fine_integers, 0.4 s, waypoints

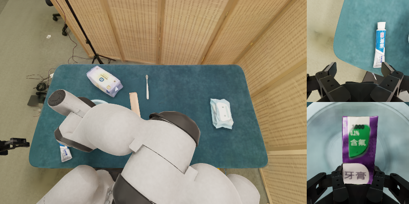R 329 332 75, 0 0 -100, -83 55 0, 49. L 152 586 204, 0 0 -100, 42 -91 0, 85. Camera 152 -23 857, 37 2 -93, 6 -100 0
32883,33246,7470,14859,-27616,8,4913,15231,58641,20368,-30661,-6783,-42,8495

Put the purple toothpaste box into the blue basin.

32920,33381,6564,14869,-27609,-32,905,15235,58641,20367,-30658,-6778,-44,8494
